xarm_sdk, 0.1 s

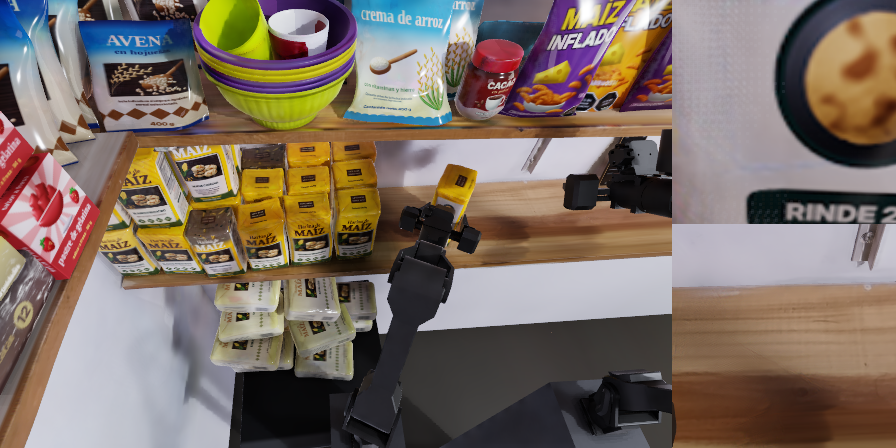R 352 -223 288, 78 2 -63, 1 -100 -1, 86. L 456 -11 97, 86 -50 -13, -50 -87 1, 86. Camera -115 294 794, 62 -3 -79, -5 -100 0
right.set_servo_cartesian([351.7, -223.1, 288.0, -179.0, -51.3, -0.1])
right.set_gripper_position(849)
left.set_servo_cartesian([456.4, -10.9, 96.9, 175.4, -82.3, -25.5])
left.set_gripper_position(849)

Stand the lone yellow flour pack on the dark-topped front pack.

right.set_servo_cartesian([351.6, -223.1, 287.9, -179.1, -51.3, 0.1])
right.set_gripper_position(850)
left.set_servo_cartesian([465.2, -16.4, 96.6, 173.4, -82.3, -23.2])
left.set_gripper_position(850)
